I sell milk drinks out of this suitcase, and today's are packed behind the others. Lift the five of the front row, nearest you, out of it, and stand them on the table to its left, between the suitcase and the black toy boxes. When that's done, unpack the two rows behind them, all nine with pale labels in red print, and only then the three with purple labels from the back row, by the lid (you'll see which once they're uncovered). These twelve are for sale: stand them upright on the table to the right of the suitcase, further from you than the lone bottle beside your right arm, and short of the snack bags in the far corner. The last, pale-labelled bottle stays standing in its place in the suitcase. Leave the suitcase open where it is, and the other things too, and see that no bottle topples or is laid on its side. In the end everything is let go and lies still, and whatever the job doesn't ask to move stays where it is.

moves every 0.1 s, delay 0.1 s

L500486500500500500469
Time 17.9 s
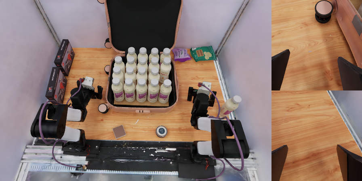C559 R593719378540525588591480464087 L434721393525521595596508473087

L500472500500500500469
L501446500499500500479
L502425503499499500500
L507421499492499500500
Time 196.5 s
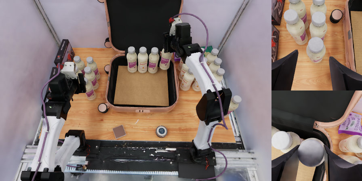C559 R540672428479549584597500524040 L424681375504539592600501495056

R501500505
R501499503
R501498501
R501497501
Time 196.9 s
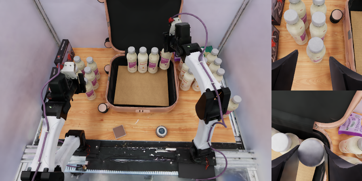C559 R540672429479550584597500524040 L424681375504539592600501495056

R500498500
R500498500
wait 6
R501490499501501500490
R501481499
R504466493
R506457487
R510464472497501500490
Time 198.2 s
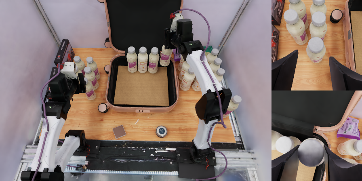C559 R540663429479545587597500524040 L424681375504539592600501495056

R514476460494502499490
R520489439492502499490
R525487422494503499490
R534487410497505500490
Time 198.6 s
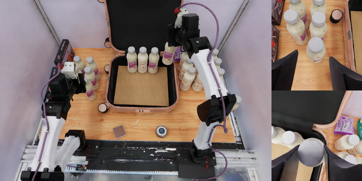C559 R544655420480547586597500523040 L424681375504539592600501495056

R539488411499508500490
R546500423499513500490
R552515436497518500490
R561533453494525500490
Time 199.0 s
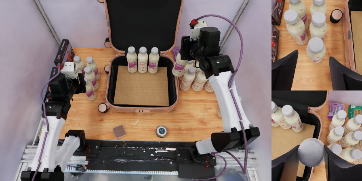C559 R555648393485543589599500517040 L424681375504539592600501495056

R569542465493530500490
R575547477494534501490
R579548485496536501490
R578548493499536501490
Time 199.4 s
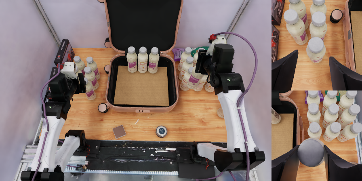C559 R576658381510548587599499489040 L424681375504539592600501495056

R576547499501535500490
R572548503503532500490
R569549505504529500490
R559549507504523500490
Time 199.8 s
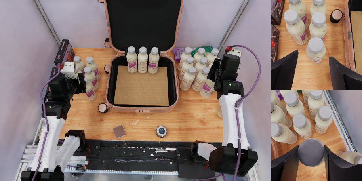C559 R600674379537551578591499458040 L424681375504539592600501495056

R550551509503518499490
R534547509503512499490
R523542508504509499490
R514531506504506499490
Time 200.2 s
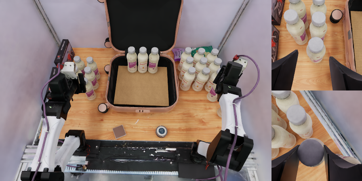C559 R614690380549551570582498443040 L424681375504539592600501495056

R509523504504505499490
R507513502503504499490
R505509500502504500490
R505509498501504500490
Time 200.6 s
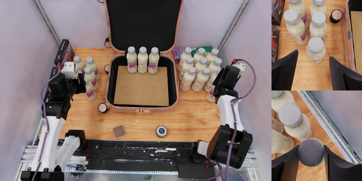C559 R616695382551548571582499442040 L424681375504539592600501495056

R504511497500504501490
R503512496499504501490
R503513496498504501490
R502512496498503501490
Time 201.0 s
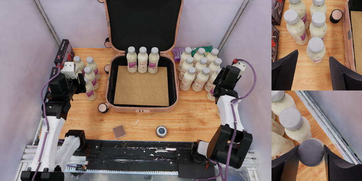C559 R616695382552547572581500441040 L424681375504539592600501495056

R502509497
R501504498
hold
hold
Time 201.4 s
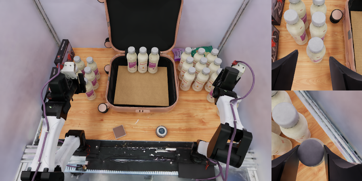C559 R617697381553548570580500440040 L424681375504539592600501495056

hold
hold
R499500500500500500520
R499500500500500500520
R499500500500500500518
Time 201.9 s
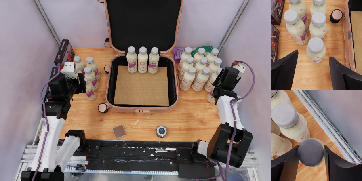C559 R617697381553548570579500439049 L424681375504539592600501495056

R499501499
R498502499
R498502499
R498502499
R493490492
R488478485499498500500
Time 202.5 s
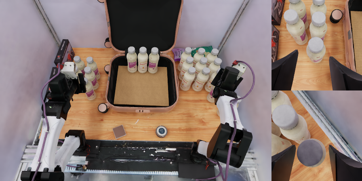C559 R617697382554547570579500439059 L424681375504539592600501495056

R483464479
R479452478500496500500
R469449492500491500500
R461456503499487500500
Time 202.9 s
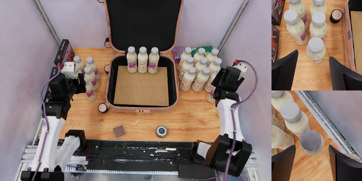C559 R613687377553546571580500440059 L424681375504539592600501495056

R444469518496479501500
R433478527495473501500
R427482534495470501500
R424485538496468500500
